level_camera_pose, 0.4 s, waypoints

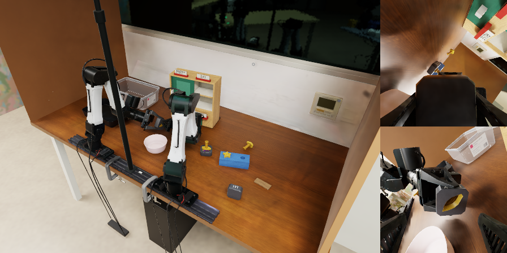R -114 793 1157, -76 13 64, 57 60 56, 92. L -169 823 1209, 94 31 -15, 34 -77 54, 60. Camera 901, 0 57 82, 100 1 0
R472698539424513564557560556092 L458706552594531485534423554060

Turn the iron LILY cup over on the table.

L461700548594520472532421552019
